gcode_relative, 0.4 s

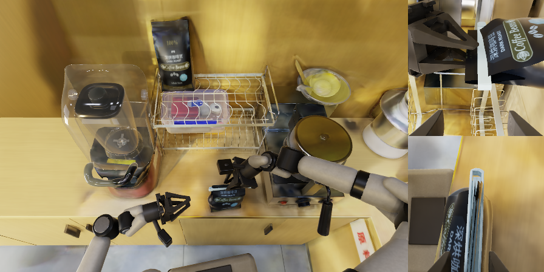R 391 -71 153, -9 59 -80, 99 1 -11, 23. L 357 74 159, 13 -99 -9, -9 8 -99, 39. Base. Camera 115 68 916, 53 -10 -84, -18 -98 1

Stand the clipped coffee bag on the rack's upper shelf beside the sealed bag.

T1 G91 G1 X1.8 Y0.7 Z1.6 A0.2 B-0.4 C-0.1 S23.8
T2 G91 G1 X-2.2 Y-0.3 Z2.1 A-0.2 B0.2 C-0.6 S40.4
